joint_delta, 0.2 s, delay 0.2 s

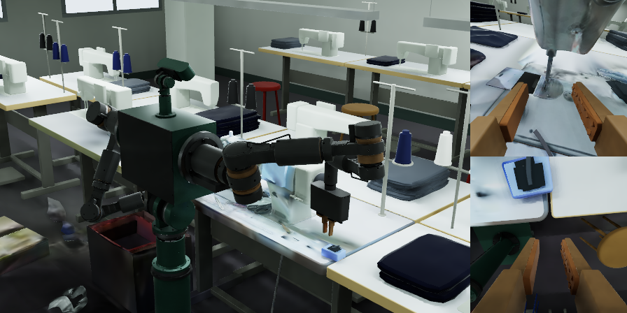R joints 16 35 -17 -125 -84 -82 -107, 329 -432 130, 1 0 -100, -9 -100 0, 17. L joints -57 -101 134 -124 84 44 -62, 436 298 67, 96 14 -24, 18 -97 15, 34. Camera -1000 -1555 982, 61 72 -33, 77 -64 0

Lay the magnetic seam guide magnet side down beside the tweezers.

R500500500500500500500499 L533496505589842463105499
